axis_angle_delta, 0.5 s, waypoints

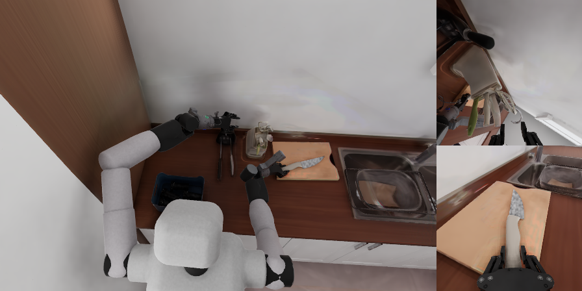R 573 -404 36, 38 -82 -43, -91 -42 0, 29. L 624 -111 346, 41 -81 -42, 56 -14 81, 31. Camera -134 -42 1257, 56 0 -83, 5 -100 3

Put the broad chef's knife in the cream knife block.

right position: 0.0 0.0 0.3; rotation: -0.23 -0.05 0.97 0.9; gripper: 0.0
left position: 0.0 0.0 0.0; gripper: 3.1
